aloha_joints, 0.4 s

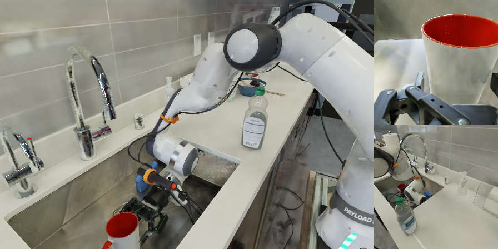R joints -12 57 15 -109 81 119 20, 530 255 -130, 6 95 -30, 100 -7 -4, 87. Camera 172 549 477, 43 -77 -48, -87 -49 0
[-0.210, 0.993, 0.265, -1.898, 1.420, 2.072, 0.355, 0.99]

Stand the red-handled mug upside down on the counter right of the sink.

[-0.219, 1.018, 0.272, -1.872, 1.429, 2.054, 0.335, 0.50]
